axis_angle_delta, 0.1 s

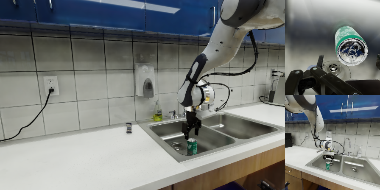R 587 -131 -12, 3 -1 -100, -20 98 -2, 87. Camera -40 431 367, 92 -37 -14, -38 -92 -3

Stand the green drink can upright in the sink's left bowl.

position: -1.1 0.4 6.2; rotation: 0.41 0.91 0.01 1.3; gripper: 8.6
